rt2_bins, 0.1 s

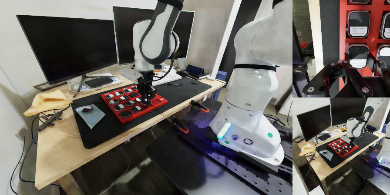R 356 125 47, -3 -2 -100, 99 -12 -3, 41. Camera -3 475 368, 61 -60 -52, -70 -72 1

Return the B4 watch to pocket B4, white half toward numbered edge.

0 128 128 127 128 128 128 175
